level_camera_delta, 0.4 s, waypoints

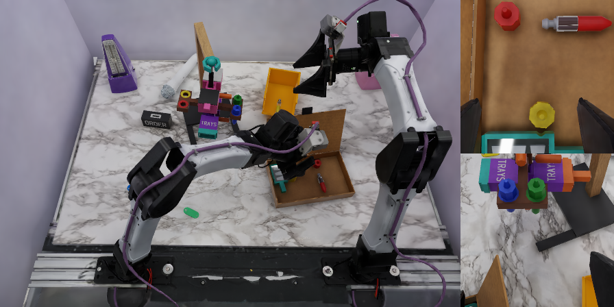R 182 637 600, -97 21 8, 10 6 99, 84. L 211 845 458, 78 60 17, 20 1 -98, 62. Camera 936, 1 87 50, 100 -1 0

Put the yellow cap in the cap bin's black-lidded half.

R500500499500500500501 L498512496498505504499
